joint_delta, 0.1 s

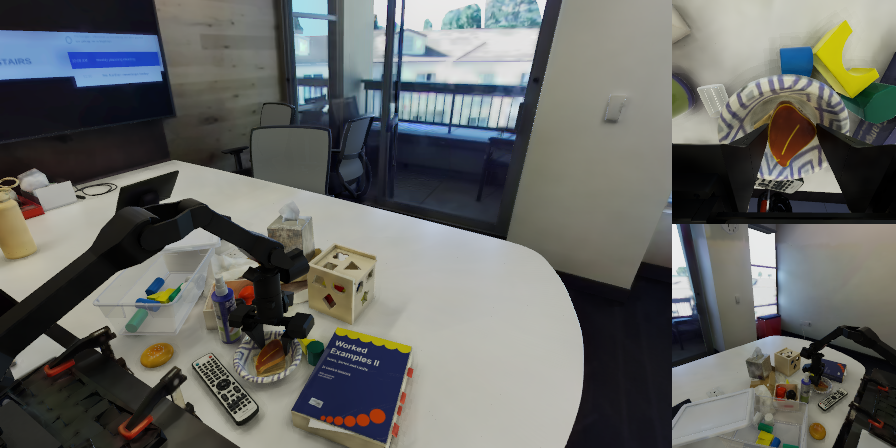R joints -12 157 111 -49 6 -23, 444 -111 39, -10 -8 -99, 21 -98 6, 51. Camera -10 -533 640, 79 44 -43, 48 -87 -1

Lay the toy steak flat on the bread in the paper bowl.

R500506498509500500489
